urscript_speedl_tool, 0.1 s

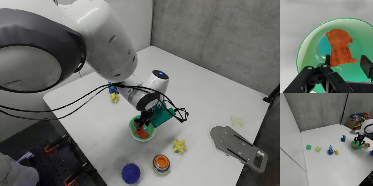R 32 663 435, -17 99 -4, -76 -16 -63, 56. Camera 750, 2 69 72, 100 -2 0

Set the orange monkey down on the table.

speedl(in_tool([-0.002, 0.003, 0.070, 0.00, 0.00, 0.00]), a=5)
rq_move(90)
